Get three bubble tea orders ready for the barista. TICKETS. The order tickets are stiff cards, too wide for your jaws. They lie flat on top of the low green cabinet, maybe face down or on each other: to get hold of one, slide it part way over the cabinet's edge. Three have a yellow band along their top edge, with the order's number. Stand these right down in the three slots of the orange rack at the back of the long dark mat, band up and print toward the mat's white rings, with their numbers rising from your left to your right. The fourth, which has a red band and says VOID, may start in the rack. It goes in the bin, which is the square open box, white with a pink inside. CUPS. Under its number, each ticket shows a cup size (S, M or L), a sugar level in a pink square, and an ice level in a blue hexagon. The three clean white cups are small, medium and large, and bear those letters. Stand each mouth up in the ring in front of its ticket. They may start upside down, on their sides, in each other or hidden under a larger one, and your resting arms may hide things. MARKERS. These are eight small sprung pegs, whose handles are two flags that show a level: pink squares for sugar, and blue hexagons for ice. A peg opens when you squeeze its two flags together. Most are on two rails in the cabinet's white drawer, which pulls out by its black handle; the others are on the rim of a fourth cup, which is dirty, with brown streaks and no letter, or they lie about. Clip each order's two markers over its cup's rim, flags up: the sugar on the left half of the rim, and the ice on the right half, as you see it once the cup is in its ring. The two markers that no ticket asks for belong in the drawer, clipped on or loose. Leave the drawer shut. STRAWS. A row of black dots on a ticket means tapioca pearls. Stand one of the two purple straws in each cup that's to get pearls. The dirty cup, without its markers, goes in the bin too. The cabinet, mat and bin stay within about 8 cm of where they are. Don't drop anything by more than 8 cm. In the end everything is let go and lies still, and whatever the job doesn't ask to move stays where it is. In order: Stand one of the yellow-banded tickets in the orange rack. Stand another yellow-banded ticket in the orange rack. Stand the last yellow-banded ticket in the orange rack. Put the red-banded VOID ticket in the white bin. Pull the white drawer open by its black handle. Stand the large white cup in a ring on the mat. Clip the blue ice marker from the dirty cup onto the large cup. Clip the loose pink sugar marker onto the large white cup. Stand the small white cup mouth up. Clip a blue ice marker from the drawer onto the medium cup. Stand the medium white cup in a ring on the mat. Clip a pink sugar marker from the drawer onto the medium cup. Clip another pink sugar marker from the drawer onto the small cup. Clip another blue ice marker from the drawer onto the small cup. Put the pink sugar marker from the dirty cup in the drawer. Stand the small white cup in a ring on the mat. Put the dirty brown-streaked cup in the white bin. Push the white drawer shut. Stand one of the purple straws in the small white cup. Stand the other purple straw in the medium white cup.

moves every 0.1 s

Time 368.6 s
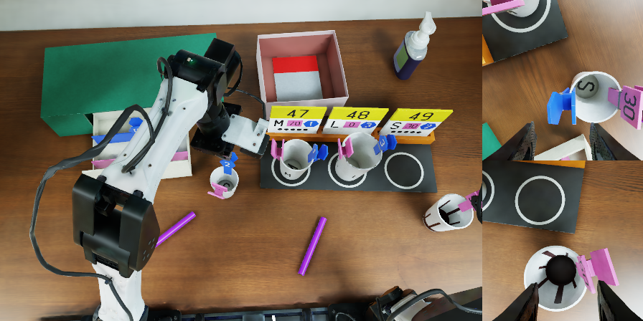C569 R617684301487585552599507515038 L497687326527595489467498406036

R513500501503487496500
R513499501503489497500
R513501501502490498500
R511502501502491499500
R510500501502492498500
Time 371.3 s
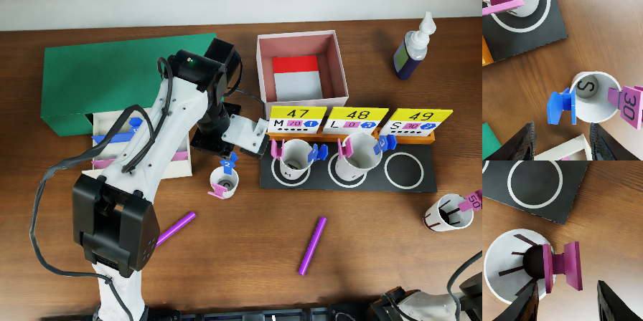C569 R625691302474585546593510534038 L497687326527595489467498406036

R494511508498496504500
R494508507498496503500
R494507506498497503500
R493507506498497503500
R493508506498497503500
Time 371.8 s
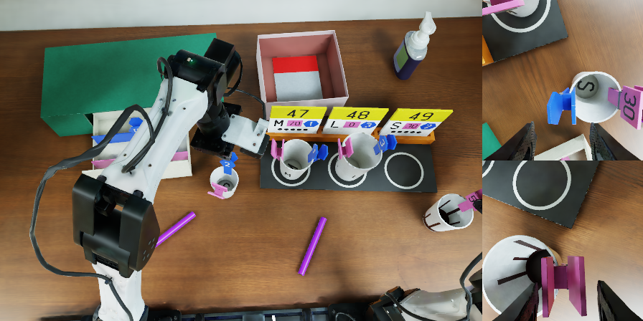C569 R623695304468584543592516537038 L497687326527595489467498406036

R494508506498497503500
R495506505499497502500
R496504504
R496501503
R496501503
R496501503
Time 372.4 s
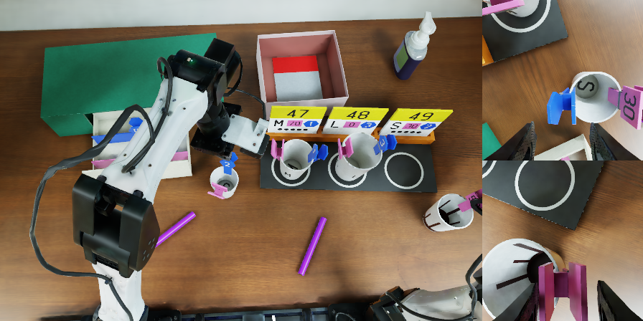C569 R623696305466584542591518538038 L497687326527595489467498406036

R496501503
R497501502
hold
hold
hold
R499501500500500500494
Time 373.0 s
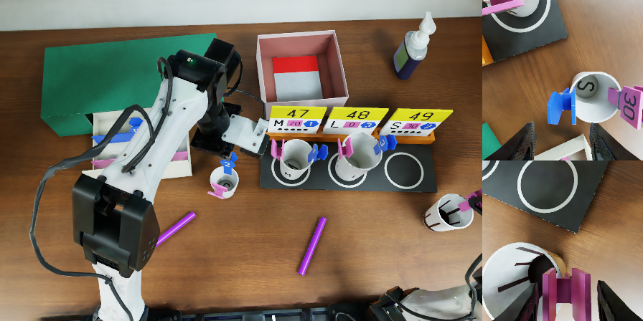C569 R622696305465584541590518539037 L497687326527595489467498406036

R499501500500500500494
R499501499499500500488
R499501499499500501488
R500501499500500500488
R500501499500500500488
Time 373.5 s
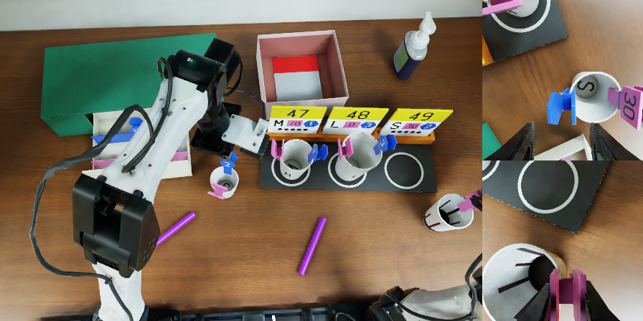C569 R622696305465584541590518539018 L497687326527595489467498406036

R500501499500500500489
R500501499499500500491
R500501499499500500494
R500501499499500500494
R500497499500500499504
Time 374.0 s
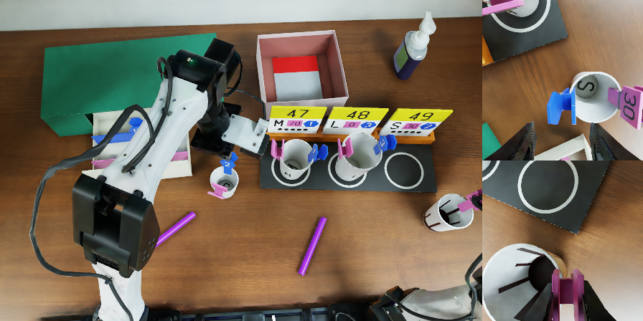C569 R622696305465584541590518539017 L497687326527595489467498406036

R499494498501500498500
R499489498502500496500
R498485498503500494500
R497480498504500493500
R496479497504500492500
R496480497504500493500
R495482496504501493500
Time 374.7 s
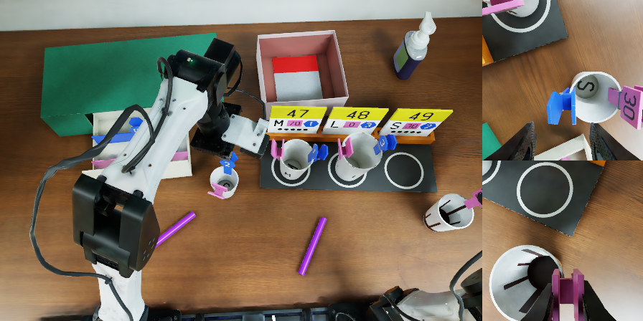C569 R622690305471585545591509540017 L497687326527595489467498406036

R495487496502500495500
R495491496501500497500
R497495497
R498496498
R498496498
R498496498
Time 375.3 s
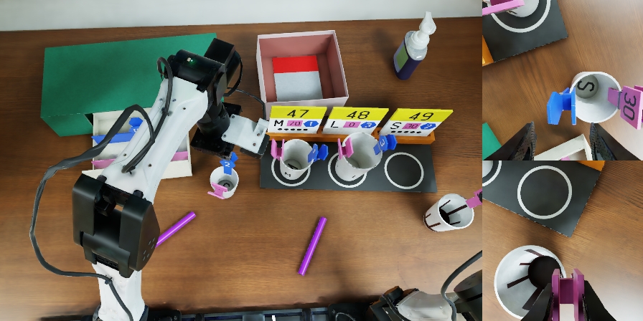C569 R621688305474585546591507540017 L497687326527595489467498406036

R498496498
R498498498
R498500498
hold
hold
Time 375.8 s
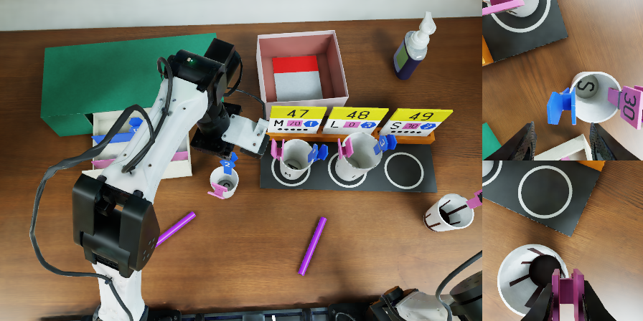C569 R621688304475585547591505540017 L497687326527595489467498406036

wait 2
R486494503501497500500 L493498498501495500500
R472489506501494500500 L487496495502490499500
R473488506501494500500 L486494495502489498500
R472487507501495500500 L483483497505486497500
R468488507500495502500 L482479498507484496500
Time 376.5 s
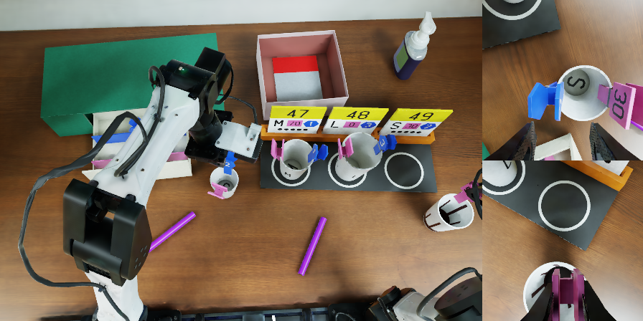C569 R611684307472585545587503549017 L493689324528595490475497403036

R461486508500494502500 L481480496506482496500
R472488506500496502500 L485483497505485497500
R472488505500496502500 L485484497505485497500
R469488507500496502500 L483486496505484496500
R463485509500494502500 L479485495505482496500
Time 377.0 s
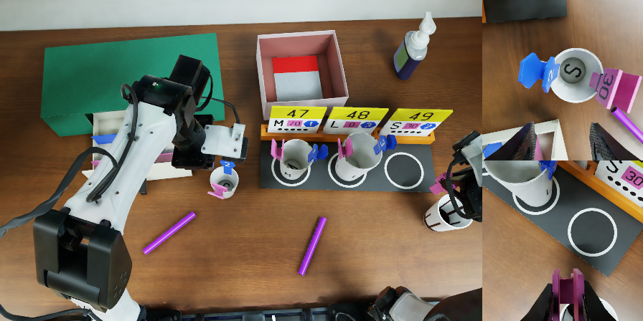C569 R596678310467584543581502559017 L486687321531595499493501400036

R473488506500497502500 L484484497505485496500
R474488506500497502500 L485484497505485496500
R470486508500496502500 L484486496505484496500
R463482509500494501500 L480486495505482496500
R474484508 L485486497504485497500
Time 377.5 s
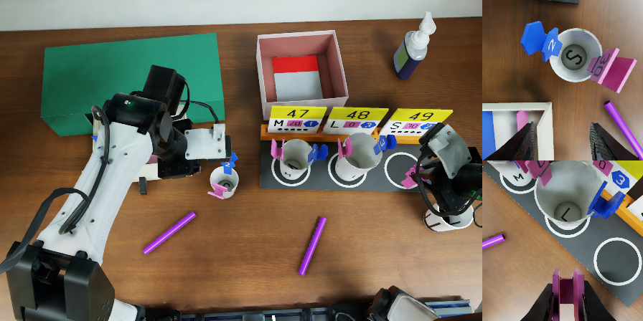C569 R581674311461584538573503568017 L480684319533594508511504401036

R476481510501498500500 L485486496504485497500
R473479512502497500500 L483487496505484497500
R467476514502495500500 L479487495505482496500
R476479511 L484486497505485497500
R476479511502498500500 L484487497505485497500
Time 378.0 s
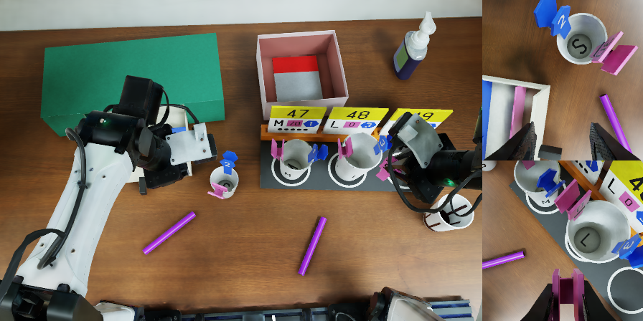C569 R568670314457584534566504575017 L474682317534593516528507404036

R472479512502497500500 L483489496505484497500
R465476513502495500500 L479488495505482497500
R476481512 L483488497505486497500
R476483513501499501500 L483488497505485498500
R471485515500497500500 L482490496505484498500
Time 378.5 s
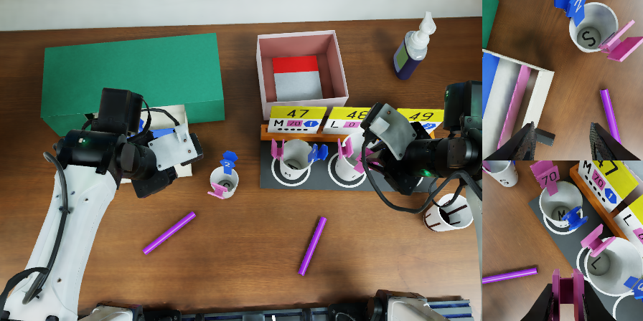C569 R555664315454583531557502582017 L469680315533591525544508411036

R464483517501495500500 L479489495505482497500
R474486516 L482489497505485498500
R474487517501498501500 L482489497504485498500
R469485518501497501500 L480490496504484498500
R462484520502494501500 L477490495505482498500
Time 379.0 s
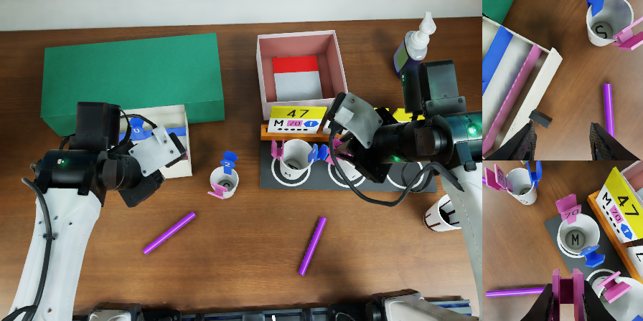C569 R541659318451583525548501588017 L462678312531589533559509420036

R472487517501497500500 L482490497505485499500
R471488517502497500500 L482490497505485499500
R467488518502496500500 L480491496505484499500
R459488519502494501500 L476491495505481499500
R470491517501497501500 L481491497505485499500
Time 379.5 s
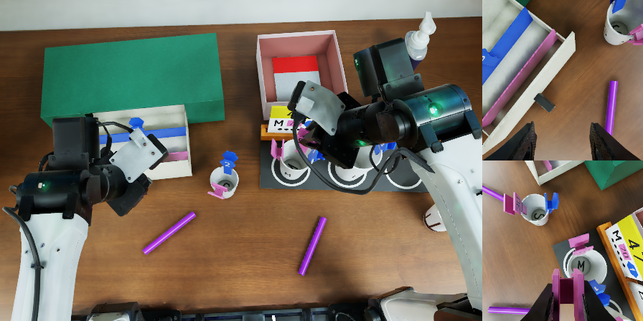C569 R527656321448583521538500593017 L456676310527587541573509432036

R469493517501497500500 L480492496504484499500
R465492518502496500500 L478492495504483499500
R457492518502493500500 L476491494505482499500
R468496516501496500500 L480491496504485500500
R469498515501496500500 L480492496504485500500
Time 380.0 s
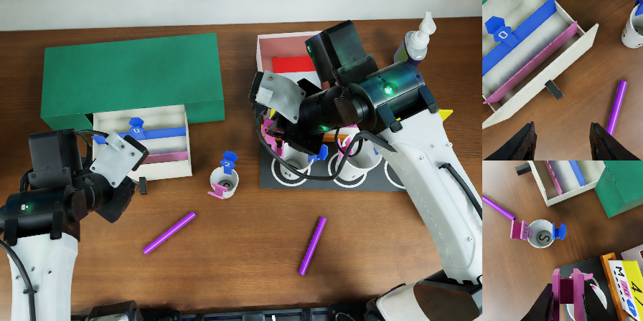C569 R513654325447583517528498596017 L450674308522585548584509446036

R465499515501495500500 L478493495504483500500
R457500516501493500500 L475492493505481500500
R467503514500495500500 L480492495504485500500
R468506514500495500500 L480492495504485500500
R465506514501494500500 L478493494504484500500
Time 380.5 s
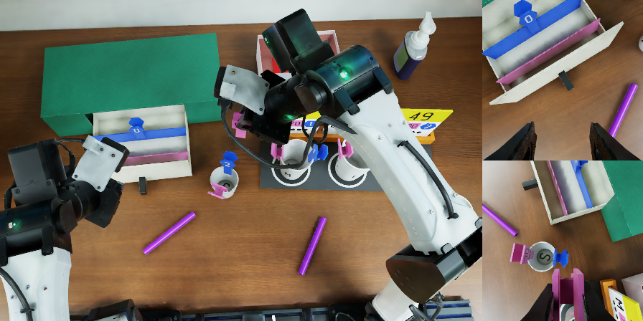C569 R500654328445583512519497598017 L444672306515583553592508461036

R457508515501492501500 L475491492504481499500
R467510512500494500500 L480492494504485500500
R468515512500494500500 L481493494503485500500
R466516512501493500500 L479493492503484500500
R459519513502491501500 L475492491504481499500
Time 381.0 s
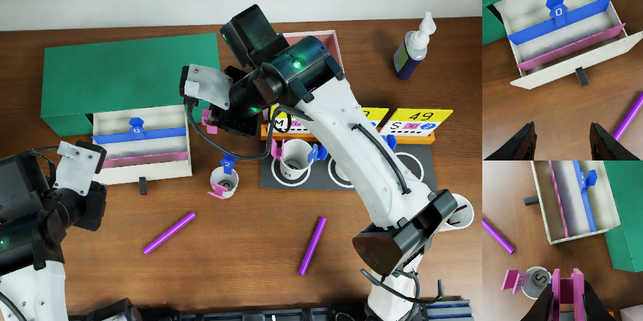C569 R486659331445583508509497600017 L437670304508581558597506478036

R468517510501493501500 L480494492503485500500
R470522510501493501500 L481494492503485500500
R468522512502493502500 L480494492503483500500
R462527512502492502500 L476493490503481499500
R470524508500494501500 L480494492503485500500
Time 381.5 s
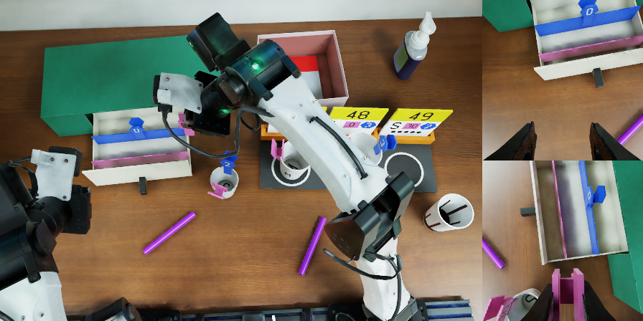C569 R475668334445584504501496600017 L430668302499579561600504496036

R474529508500494501500 L480494492503485500500
R475530509501494503500 L479493491503483500500
R473536509501494503500 L476491490503481499500
R480538502498495499500 L481493492503485500500
R483548500496495497500 L480491492503484501500
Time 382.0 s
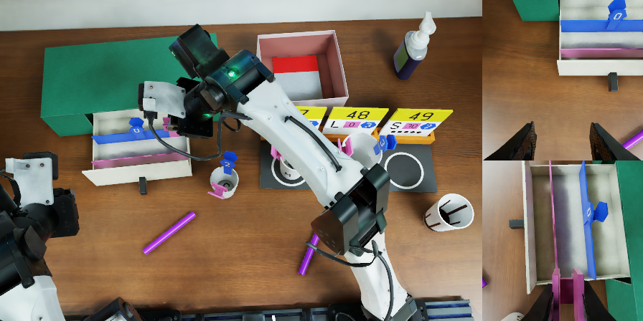C569 R467676336443582503495492600017 L424668300492579561599500513036

R485549502497496498500 L479490491504484501500
R486548503497496499500 L477489491504483501500
R489546500496497498500 L479489492504485501500
R491535499496497498500 L485490495503489502500
R493531498496498498500 L489490497503492503500
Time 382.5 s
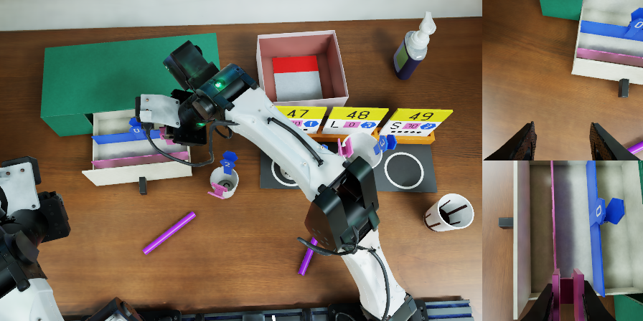C569 R463687337443582501492493599017 L419667297486578560596497527036

R493529499496498499500 L492490498503494504500
R494530500496498499500 L492490498503495504500
R494530499496498498500 L492490498502496504500
R495530499496498498500 L492490498502496504500
R495528499496498498500 L493491498502496504500
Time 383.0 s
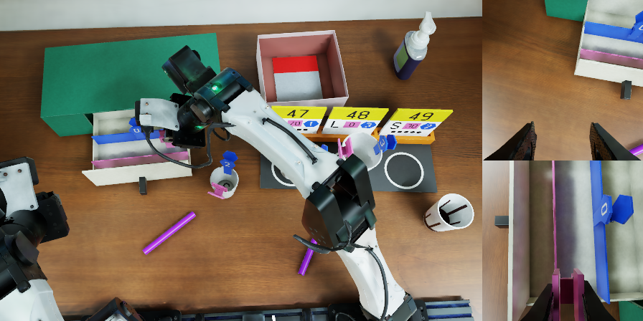C569 R463691337444583500491494599017 L418667297483578560595498530036

R495528499496498498500 L495491499502497504500
R494528499496499499500 L497493500502498502500
R494525499497499499500 L498496501
R495522498497499499500 L499498501
R496520498497499499500
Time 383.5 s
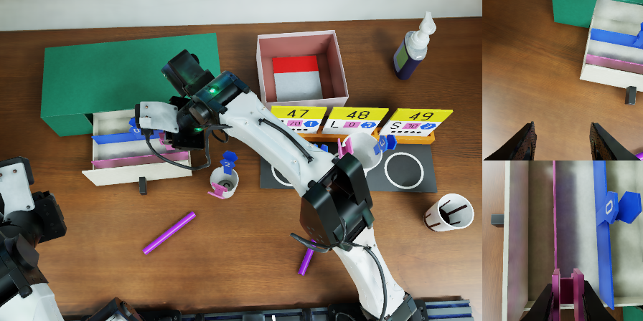C569 R462694337444583500490494599017 L417665297480576561595500532036

R497519499497499499500
R497518499497499499500
R497517499497499499500
R497515500497499499500
R498510500
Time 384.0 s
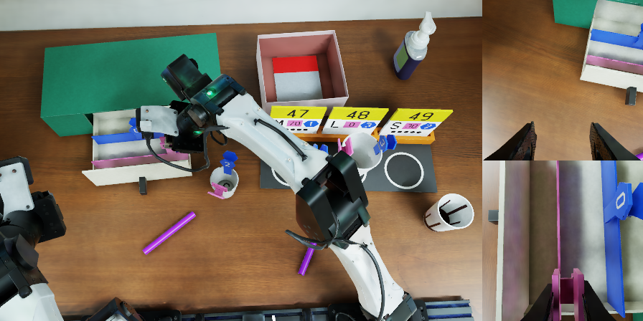C569 R462700337446584497490497599017 L417665297480576561595500532036

R498501501
R498494502
R498494502
R498494502
R498494502
R499495501
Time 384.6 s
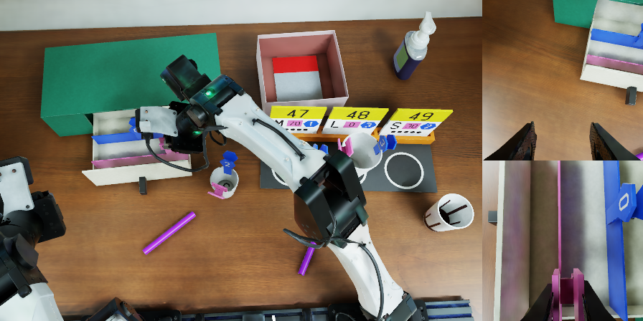C569 R461699337445584496489497599017 L417665297480576561595499532036

R500498501
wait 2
R501501497
R501502495499500499500
R501503495
R501504495
R502505496
R503506496
R503508496498500498500
R503510496498500498500
R503512496498500497500
R503514496497500497500
